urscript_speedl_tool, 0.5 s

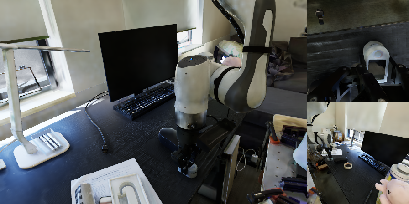R 86 461 473, 0 100 0, -72 0 -70, 35. Camera 483, -2 43 90, 100 5 0

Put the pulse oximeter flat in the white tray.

speedl(in_tool([-0.011, 0.094, -0.095, -0.03, -0.01, 0.25]), a=5)
rq_move(255)
